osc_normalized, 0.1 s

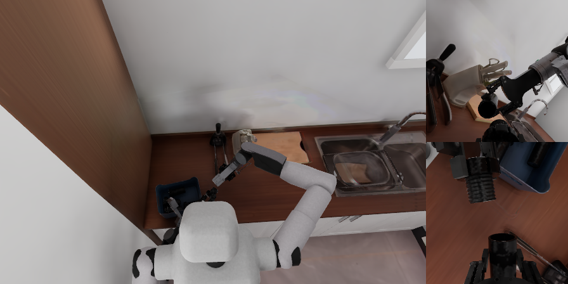R 426 -78 184, 11 31 -94, 75 60 28, 42. L 320 1 178, 72 -69 7, -53 -49 69, 55. Camera -112 15 1281, 57 -4 -82, -7 -100 0

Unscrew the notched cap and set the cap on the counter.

[0.020, -0.059, -0.034, 0.005, 0.008, -0.055, 1.00, -0.015, -0.039, -0.025, 0.041, -0.018, -0.021, 0.60]
